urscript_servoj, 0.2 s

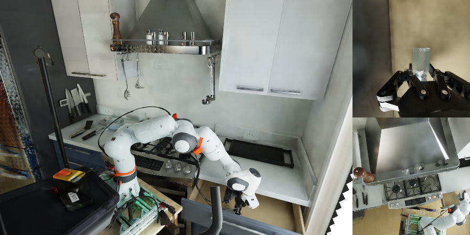R joints -57 66 7 -79 -2 134 20, 406 -491 -150, -7 21 -98, 95 32 0, 50. Camera -502 -835 857, 69 62 -38, 67 -74 0
servoj([-0.9926, 1.1593, 0.1190, -1.3869, -0.0425, 2.3423, 0.3405])
rq_move(109)

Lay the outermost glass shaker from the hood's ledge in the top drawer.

servoj([-0.9784, 1.1511, 0.1094, -1.4056, -0.0325, 2.3600, 0.3249])
rq_move(226)
